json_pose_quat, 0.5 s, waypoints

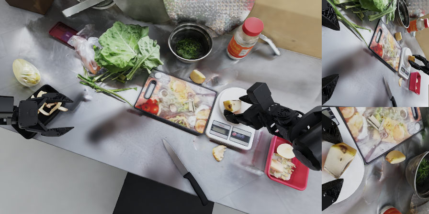R 542 -96 64, 41 40 -82, 83 -55 14, 71. L 307 444 110, 41 -71 -57, -89 -44 -9, 88. Camera 234 96 771, 28 9 -95, 32 -95 0
{"right": {"position": [0.542, -0.096, 0.064], "rotation": [0.079, -0.831, -0.469, -0.289], "gripper": 0.071}, "left": {"position": [0.307, 0.444, 0.110], "rotation": [0.209, 0.741, -0.488, 0.412], "gripper": 0.088}}

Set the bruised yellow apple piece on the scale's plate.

{"right": {"position": [0.541, -0.096, 0.058], "rotation": [0.079, -0.831, -0.470, -0.288], "gripper": 0.069}, "left": {"position": [0.307, 0.444, 0.111]}}
